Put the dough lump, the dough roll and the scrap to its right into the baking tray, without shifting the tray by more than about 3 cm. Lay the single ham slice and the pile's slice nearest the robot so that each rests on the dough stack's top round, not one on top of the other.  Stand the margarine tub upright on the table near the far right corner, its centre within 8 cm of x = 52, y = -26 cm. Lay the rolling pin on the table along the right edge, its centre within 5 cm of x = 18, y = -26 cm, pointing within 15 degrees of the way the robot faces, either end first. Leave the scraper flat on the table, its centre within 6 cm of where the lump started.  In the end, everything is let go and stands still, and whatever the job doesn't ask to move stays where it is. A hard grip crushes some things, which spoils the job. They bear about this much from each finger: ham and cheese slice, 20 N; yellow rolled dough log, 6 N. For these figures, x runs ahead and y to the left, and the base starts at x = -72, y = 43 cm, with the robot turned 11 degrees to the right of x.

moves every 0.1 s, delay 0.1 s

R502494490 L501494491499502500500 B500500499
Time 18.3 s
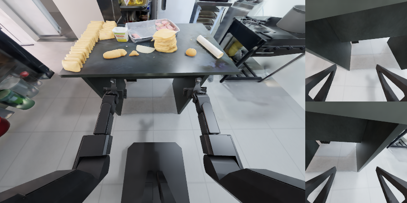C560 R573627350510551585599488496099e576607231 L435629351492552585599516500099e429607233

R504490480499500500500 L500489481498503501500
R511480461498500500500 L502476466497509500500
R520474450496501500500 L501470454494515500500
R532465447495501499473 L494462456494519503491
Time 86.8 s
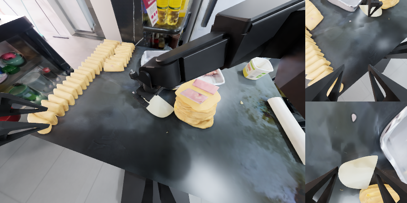C560 R495587303493600506562500579088e566510312 L421559271546582534557501418059e372503185

R497492498
R497492498
R498493500
R499496500
hold
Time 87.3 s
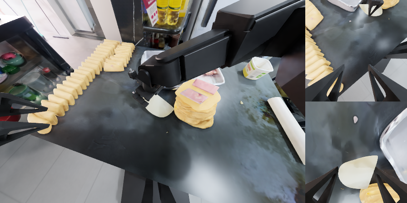C560 R495586303492600506561500579088e565508312 L421559271546582534557501418059e372503185

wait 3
R496489502
R491479504
R491461506
R497450504
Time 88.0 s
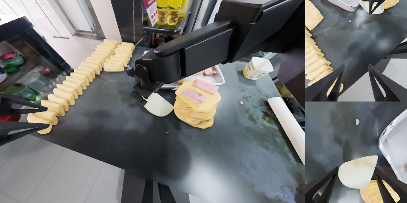C560 R493580302493600504561501579088e566504312 L421559271546582534557501418059e372503185

R513447498502498502490
R527451488501495502490
R547465478500491500490
R553473473501487501490
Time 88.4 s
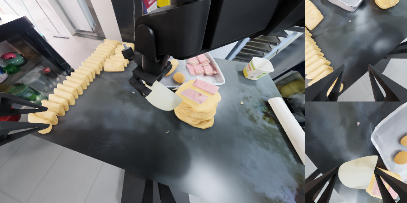C560 R499560299492600504556501583088e574492307 L421559271546582534557501418059e372503185

R559486466501483500490
R560493465501481500490
R560500465501479500490
R561505466500479500490e568498450
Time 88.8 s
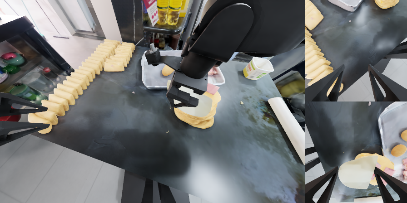C560 R520554285490599503530500595088e599487295 L421559271546582534557501418059e372503185

R561513466499480499490e566504444
R560517468501482499490
R556527466498483499490
R554532465497484500490
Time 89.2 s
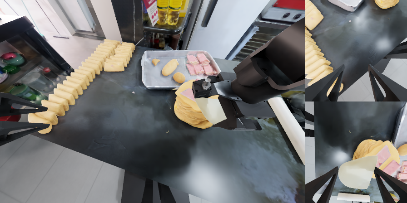C560 R544558273490599503496497600088e624490273 L421559271546582534557501418059e372503185

R551538464495486500490
R550539466496489500490
R548540467496491499490
R548541469496493499490
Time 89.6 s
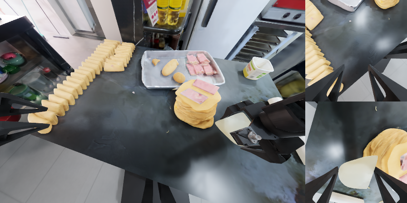C560 R564572260490599500468496595088e641502247 L421559271546582534557501418059e372503185

R537542478496497499490
R525542484495502499490
R513536489495501499490
R508531491495503499490
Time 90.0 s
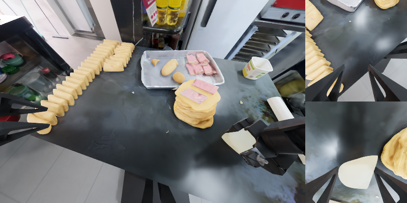C560 R575587253490599500460496592088e645507231 L421559271546582534557501418059e372503185

R506525494497502499490
R505521494496500499490
R505513494496501498514
R505508495497501498513
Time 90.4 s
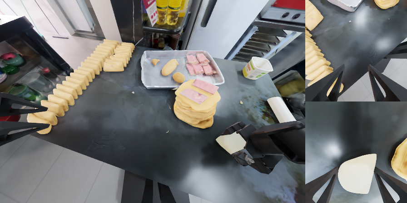C560 R576594253490599498461498592090e645509235 L421559271546582534558501418059e372503185

R504505496498501499510e501504497
R504505495
R505504498
R505503500
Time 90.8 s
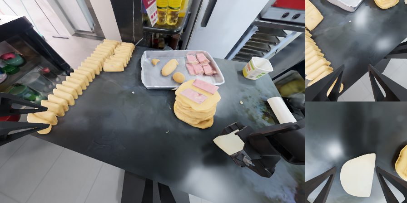C560 R575595251489599497461499592099e645510236 L421559271546582534557501418059e372503185

R504503498
R502502498
R502501499
R502501498
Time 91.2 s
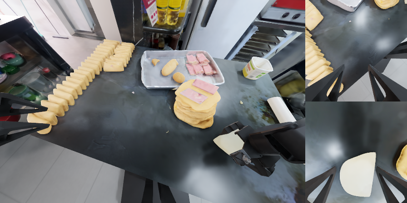C560 R576596251490599496462500592099e645510236 L421559271546582534557501418059e372503185

hold
hold
hold
hold
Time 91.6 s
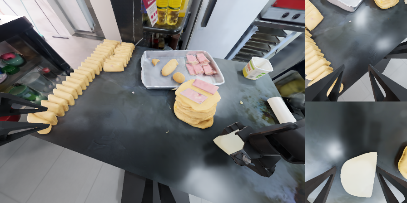C560 R576596251490599496462500593099e645510235 L421559271546582534557501418059e372503185

R501490500
R501479500
R509463503500506504500
R516452507501511506500
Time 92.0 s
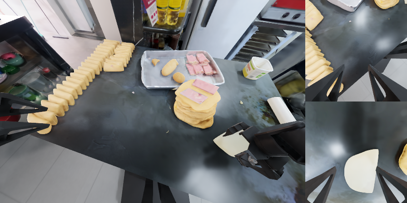C560 R578591249490599492463504593099e645509228 L421559270546582534558501418059e372503185

R532450513504521507500
R541453515503525509500
R538464515503523506500
R529475513503515503500e490490471
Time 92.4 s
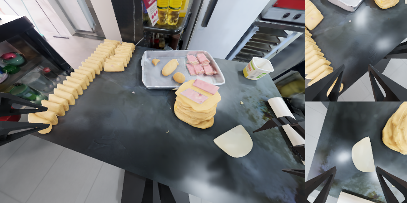C560 R589572250477597495487502599099e642506200 L422559271546582534557501418059e372503185

R510487506501505502500e496491492
R504496502
R498499500
R498499499
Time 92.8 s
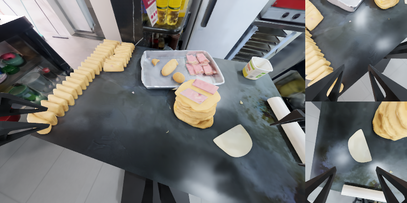C560 R595567253475597499496500600099e640504193 L422559271546582534557501418059e372503185

R498499499
R498499499
R498499499
hold
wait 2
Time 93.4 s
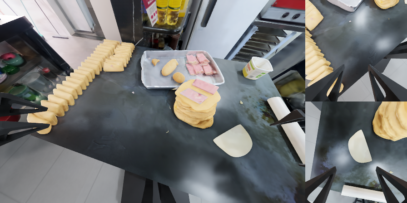C560 R594567253475597499496500600099e640504193 L422559271546582534557501418059e372503185

hold
hold
hold
hold
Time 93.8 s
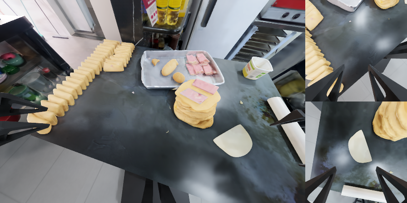C560 R594567253475597499496500600099e640504193 L422559271546582534557501418059e372503185

hold
hold
hold
hold
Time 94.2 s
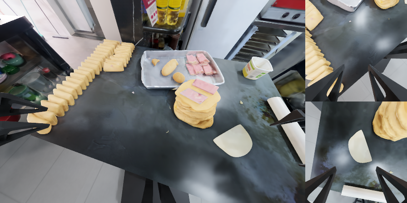C560 R594567253475597499496500600099e640504193 L422559271546582534557501418059e372503185

hold
hold
hold
hold
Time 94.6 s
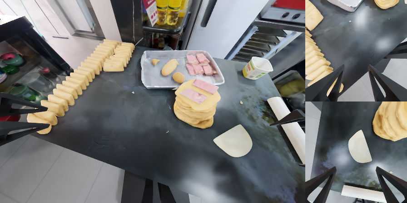C560 R594567253475597499496500600099e640504193 L422559271546582534557501418059e372503185

done
